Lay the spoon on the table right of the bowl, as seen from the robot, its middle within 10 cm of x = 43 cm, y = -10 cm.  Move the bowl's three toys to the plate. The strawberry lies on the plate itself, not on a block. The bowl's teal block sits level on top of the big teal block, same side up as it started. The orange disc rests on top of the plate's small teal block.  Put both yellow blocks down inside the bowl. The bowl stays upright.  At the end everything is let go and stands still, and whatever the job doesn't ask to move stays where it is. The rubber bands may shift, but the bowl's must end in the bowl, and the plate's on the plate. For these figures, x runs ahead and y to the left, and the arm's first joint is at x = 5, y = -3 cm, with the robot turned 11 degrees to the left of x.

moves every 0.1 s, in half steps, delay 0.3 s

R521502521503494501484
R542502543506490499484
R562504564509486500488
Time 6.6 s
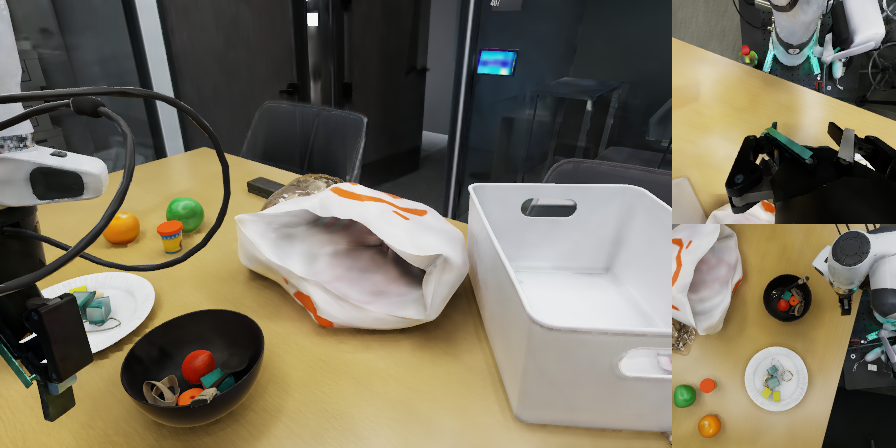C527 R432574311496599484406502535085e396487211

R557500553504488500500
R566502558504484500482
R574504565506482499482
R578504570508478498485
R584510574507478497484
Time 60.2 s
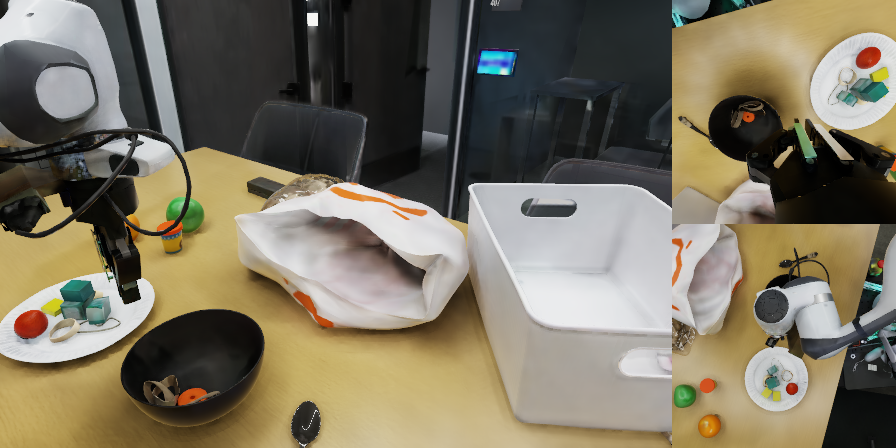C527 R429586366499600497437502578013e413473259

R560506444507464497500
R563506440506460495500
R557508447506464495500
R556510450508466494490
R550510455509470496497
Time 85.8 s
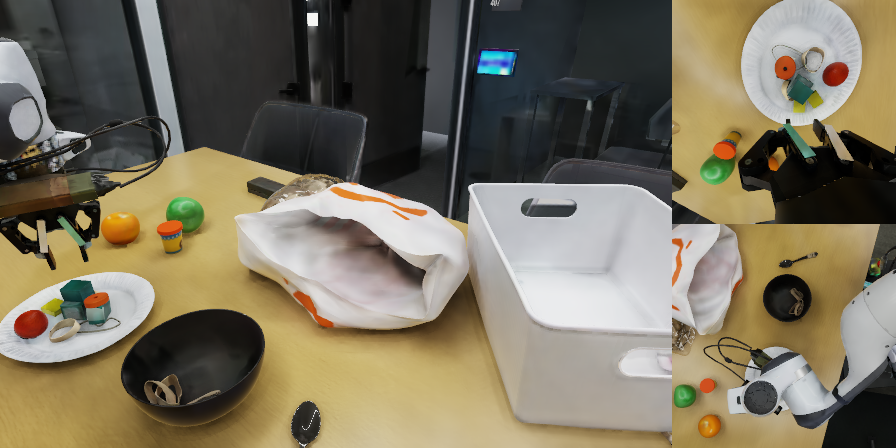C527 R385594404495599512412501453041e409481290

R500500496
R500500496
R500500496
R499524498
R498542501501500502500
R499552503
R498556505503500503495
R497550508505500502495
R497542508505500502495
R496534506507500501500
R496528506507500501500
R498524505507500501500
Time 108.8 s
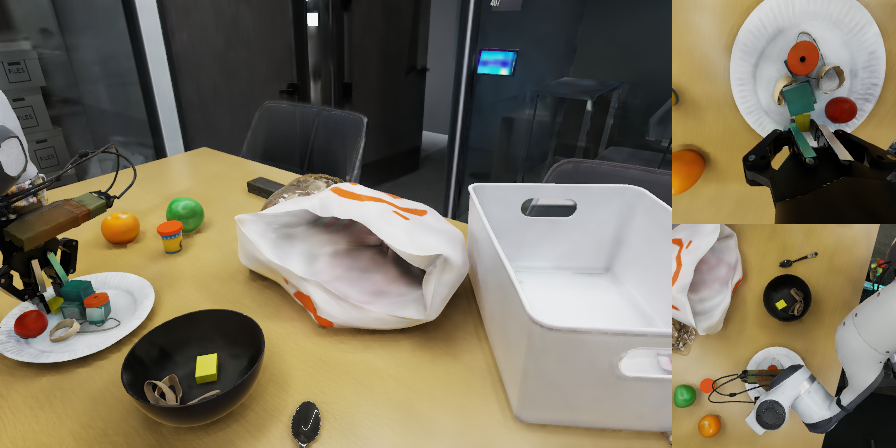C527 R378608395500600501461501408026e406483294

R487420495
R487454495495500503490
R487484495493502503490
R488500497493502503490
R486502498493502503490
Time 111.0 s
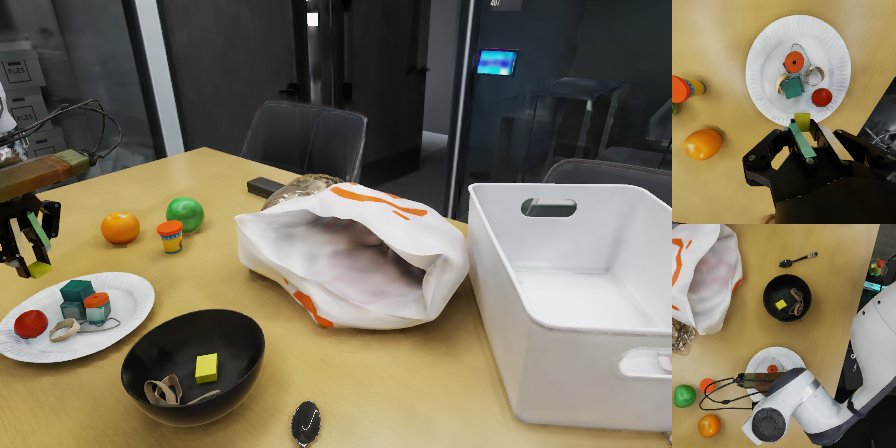C527 R376591395500600500461500408026e407480288

R568474456501512493490
R571480450500512491490
R582486443500514491490
R588488438501514488490
R595490434500516487490
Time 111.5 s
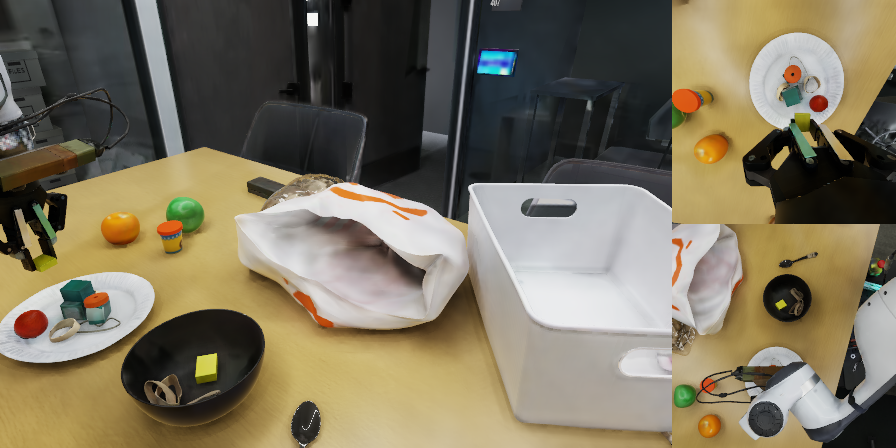C527 R383587392501600499458499409026e408478284

R576492445503512488490
R578492444502514486490
R582492443504514485490
R592492438503518483490
R575494448502514486490
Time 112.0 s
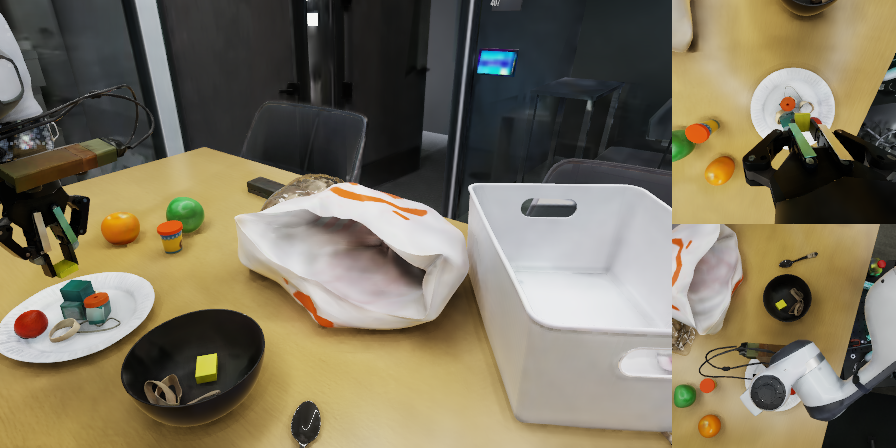C527 R395585385504600497452499412026e410476277

R579494446504516485490
R581494445504518485490
R591494440503520483490
R573496449504516485490
R575496448504516485490
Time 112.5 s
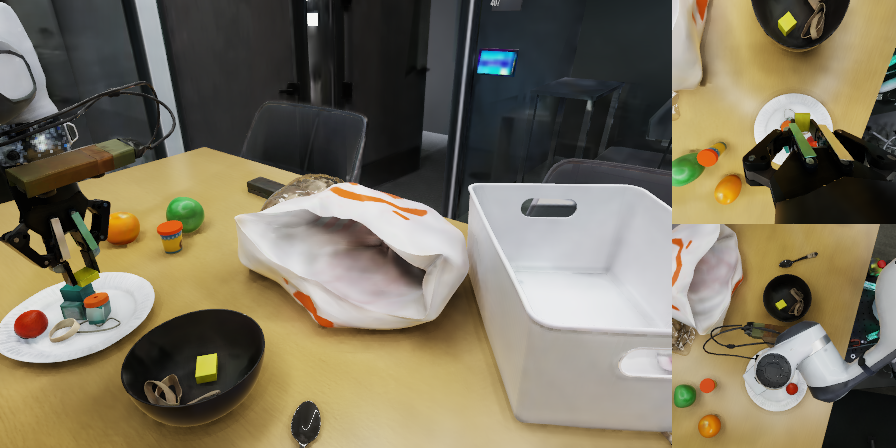C527 R407585378509600496446502416026e412474269

R578498444504518485490
R589500439505520482490
R572500451504516485490
R574502451506516484490
R576502450507516486490
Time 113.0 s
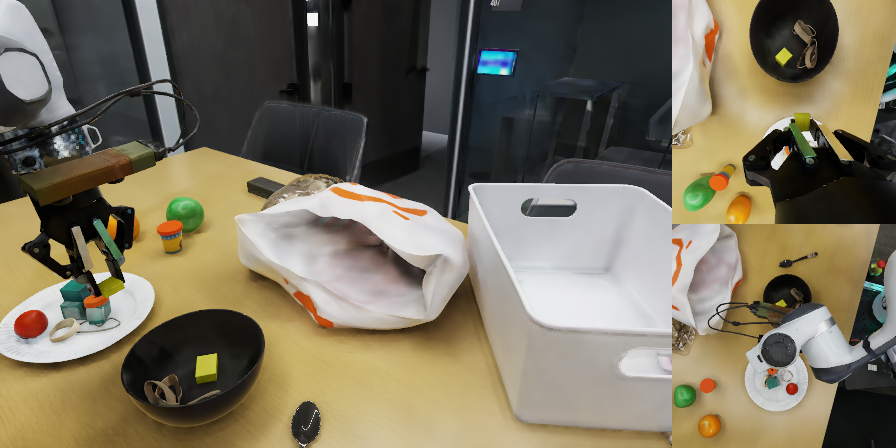C527 R421584370514599495440505420026e413473263

R587504445508518483490
R570504455507514486490
R570504455509514487490
R572506456509514487490
R583508451510516484490
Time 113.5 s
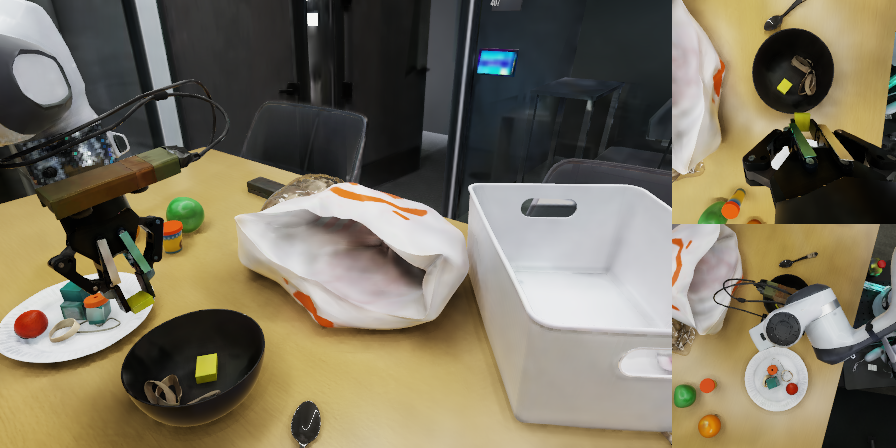C527 R434585362519598493433508426026e413473257

R567506463511512486490
R565512464512512488490
R564516466512512488490
R564528471512512488490
R561538474510510489490
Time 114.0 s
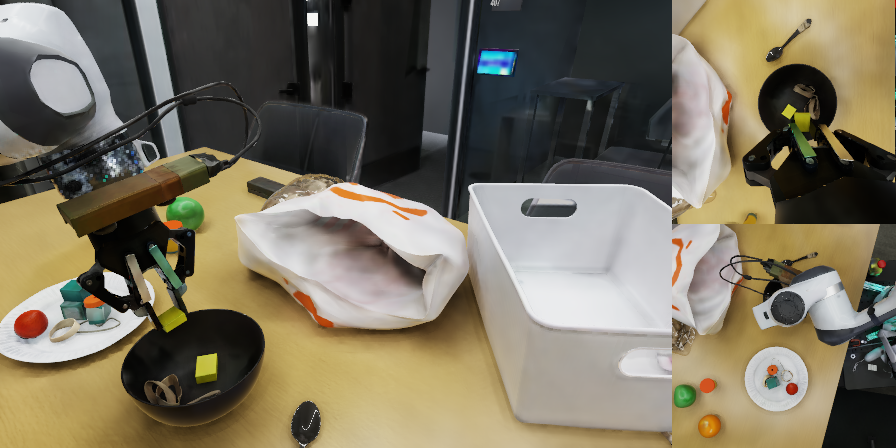C527 R447585354524597491428512431026e413473252

R551554486512510488490
R543566498512510488490
R532576507510508489490
R524576513509506491490
R516568517508504494490
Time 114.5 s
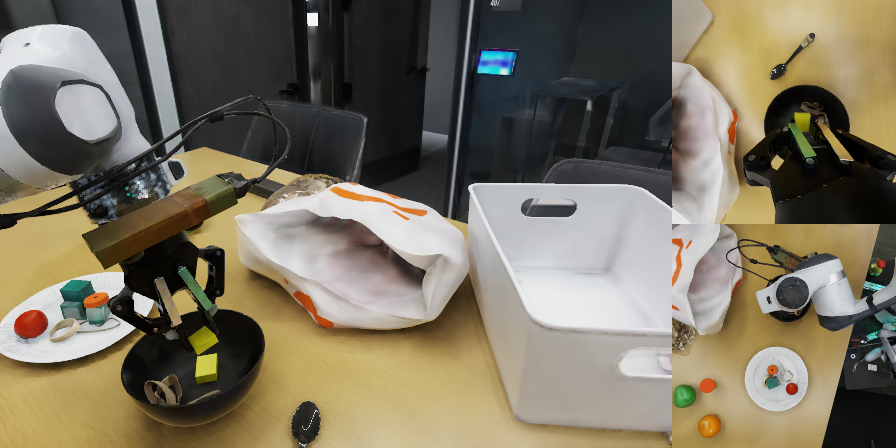C527 R457590349528596492425517436026e414473251

R514558516508504494490
R511548515508502494490
R510538513506502495490
R508532512507502497490
R508528512507502497490
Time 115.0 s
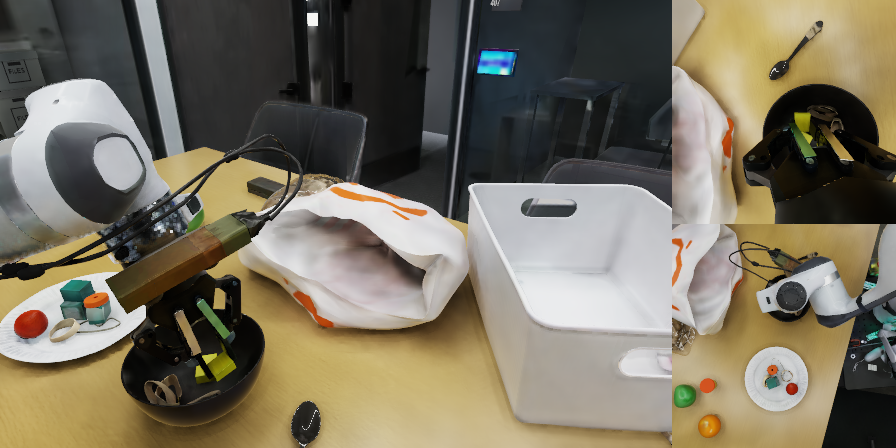C527 R461601350531595493424520438026e416473259

R508524512509502496490
R506522508506502495490
R504522505505502496490
R502518504
R503514505
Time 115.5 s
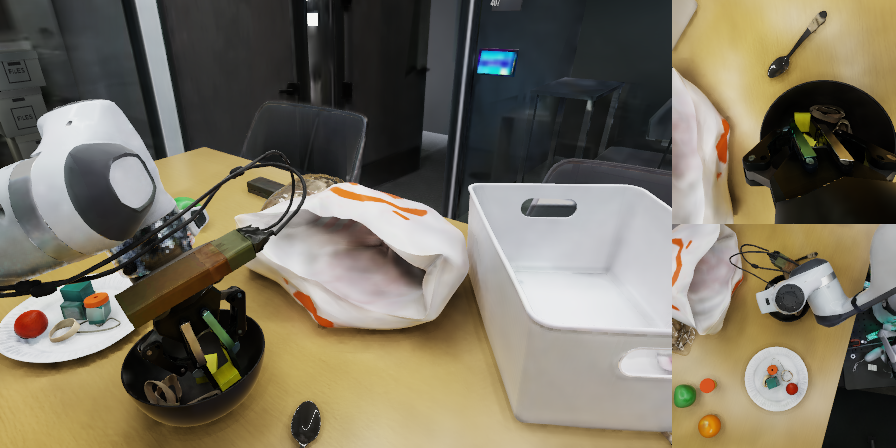C527 R462606350531595492423520439026e417473263

R503510507505500497490
R504508509507500497490
R504508509507500497490
R503508505505500497490
R501508502
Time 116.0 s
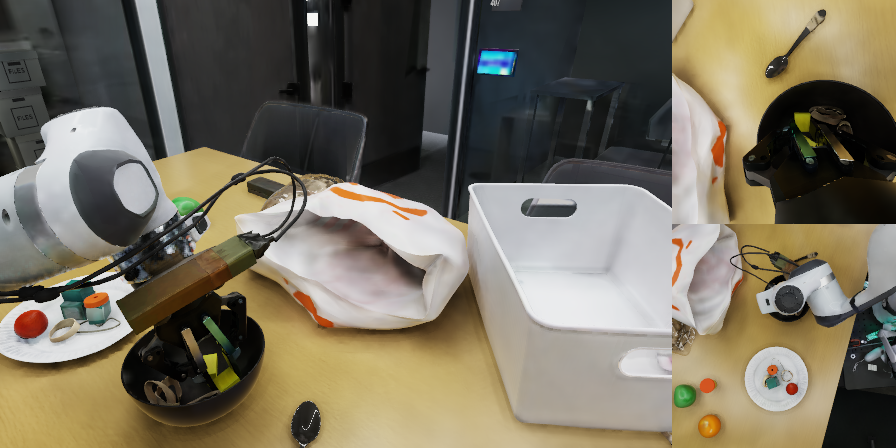C527 R462607350531595492423520439026e417473264

R497506499
R497502499
R496500500
R496498500
R496498500
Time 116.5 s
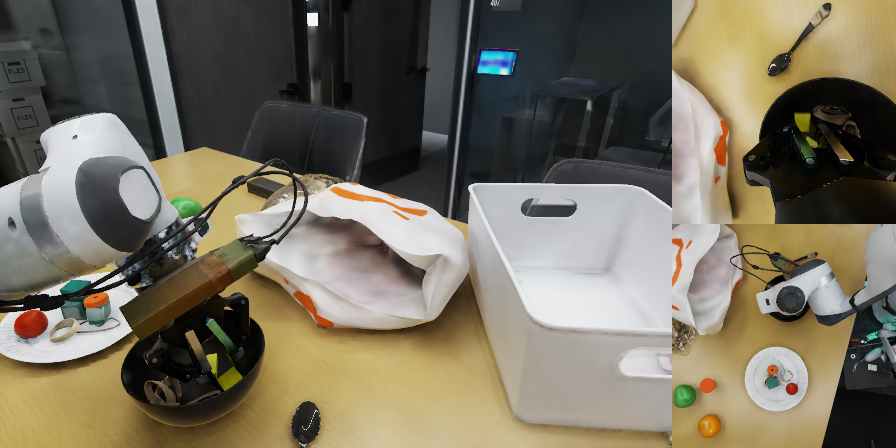C527 R463608351532595494423522440026e418474265

R497498499
hold
hold
hold
hold
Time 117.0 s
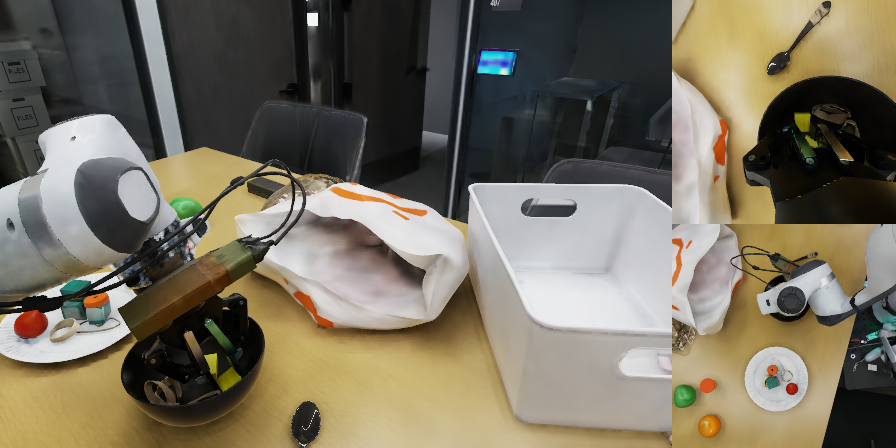C527 R462608351532595494424522439026e418474265

hold
R499496498500500500524
R499496498500500500524
R499496498500500500524
R499498498500500500516
R499498498500500500507
hold
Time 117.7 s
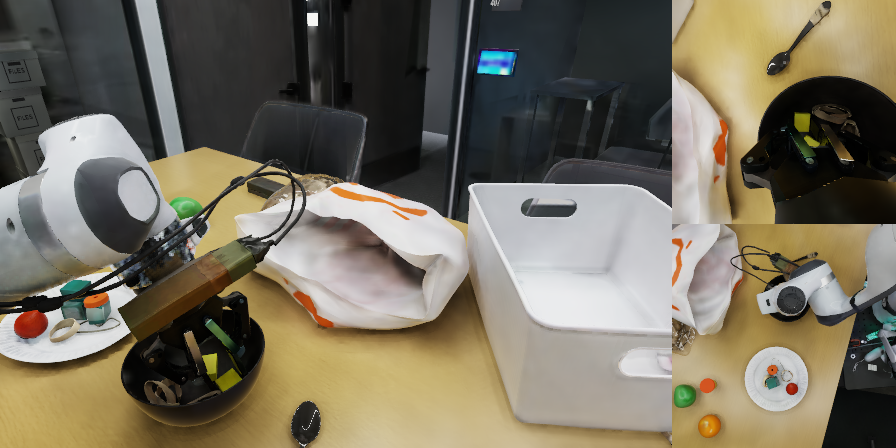C527 R462608351532595494424522439043e418474265

hold
hold
hold
hold
hold
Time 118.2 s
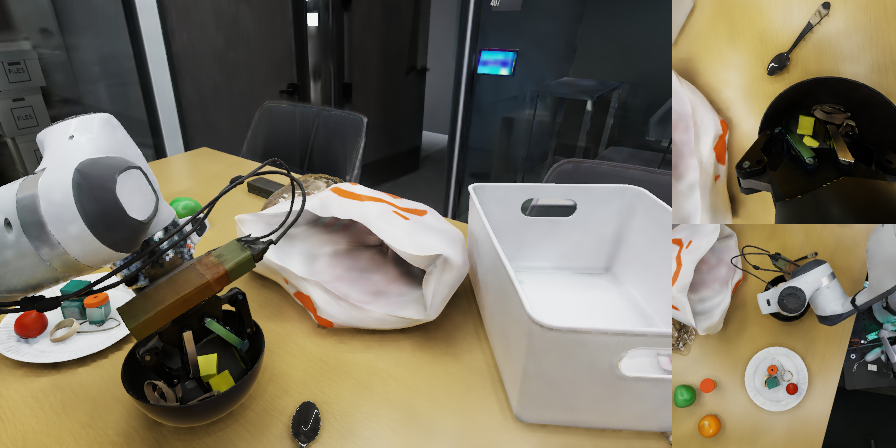C527 R462608351532595495424523439050e417473262

hold
R496476495
R492450493
R484408485
R475374479
R470368474500498504500
R466376469499498507500
R463398462501498517506
R458416457501498526506
R453434451502498534521
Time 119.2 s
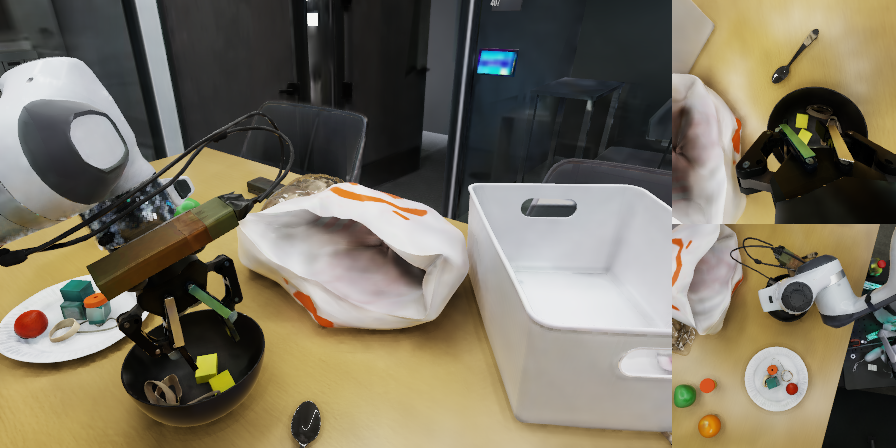C527 R460592348533594495423524441050e414473251

R453444445504498538517
R453456447505498535526
R456468452505498531517
R459476459505496524509
R464484466503496521500
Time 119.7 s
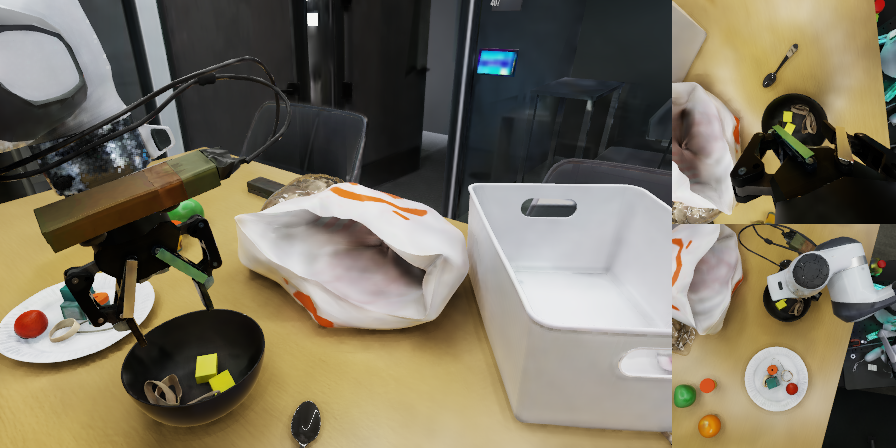C527 R454578341520598496419514443072e411476233

R470486472501496517500
R475488479501496517500
R476488482502496514500
R478490486502496514500
R478490486502496514500
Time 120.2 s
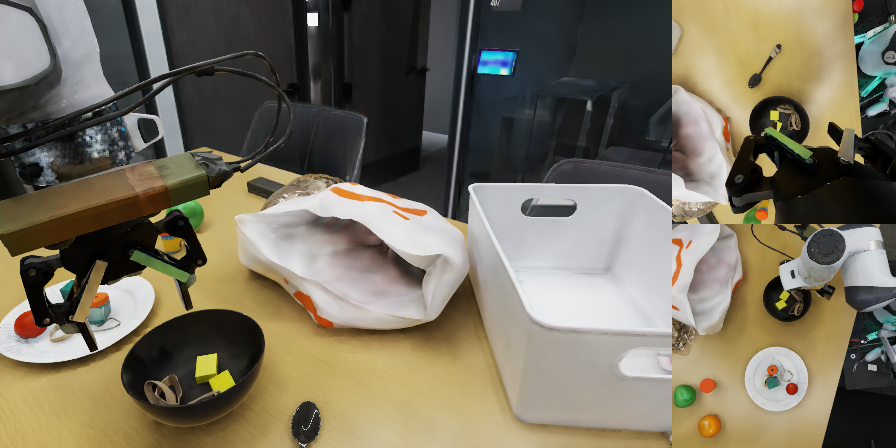C527 R449574334509600499418506444085e411479223

R481490487501496513500
R484492490501496511500
R487492495500496509500
R488494499499496507500
R489496501499496507500
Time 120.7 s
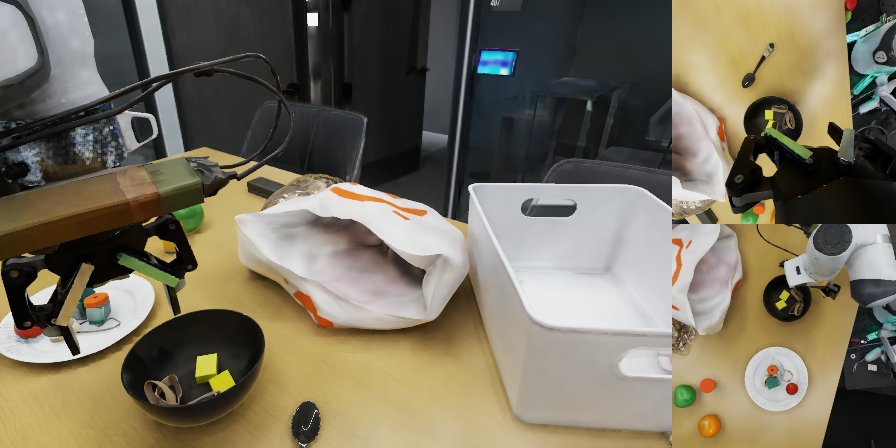C527 R447572331504600500417503444085e411481218

R491496500499496507500
R491496500499496507500
R494496501500496504500
R499496503
R501496502
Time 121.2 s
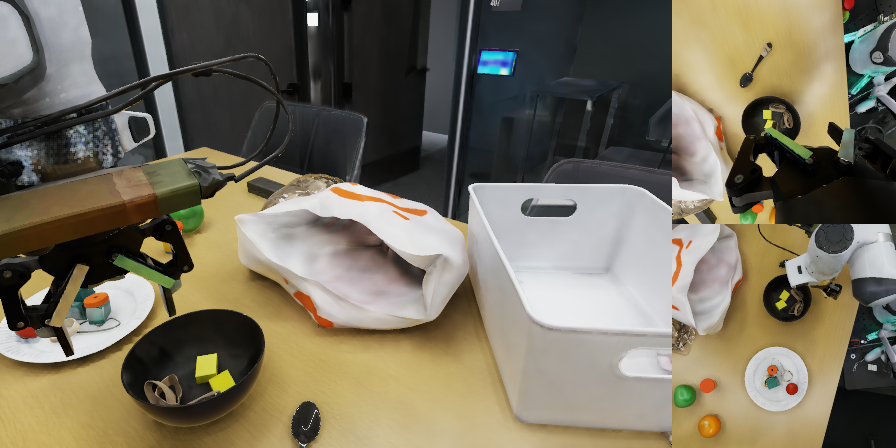C527 R446572330502600500418502443085e411482218

R503496501
R503496501
R503496501
R503498501
hold
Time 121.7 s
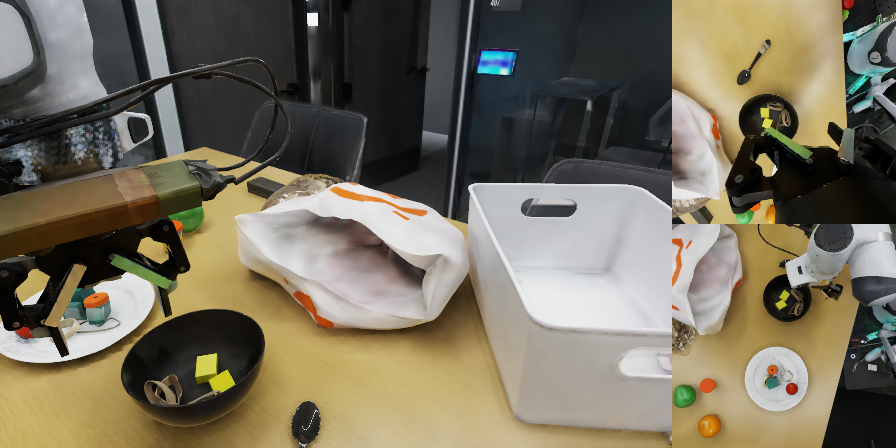C527 R445572331500600500418500442085e411482217

hold
hold
hold
hold
hold
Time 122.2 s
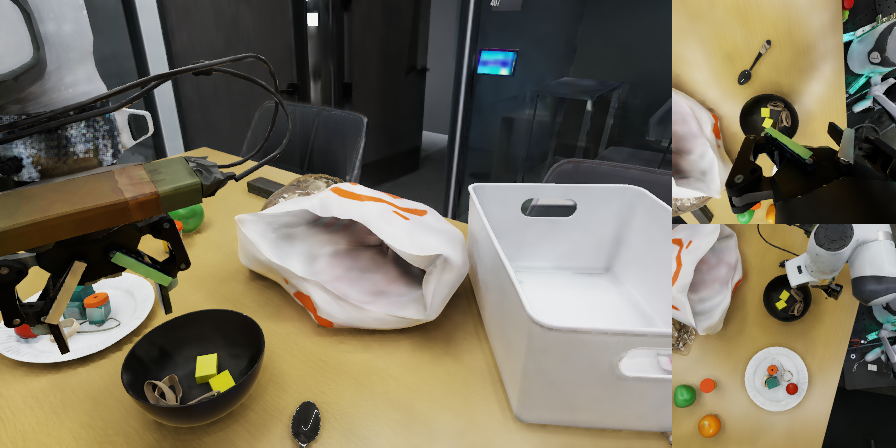C527 R445571331500600500418501442085e411482217

hold
hold
hold
hold
hold
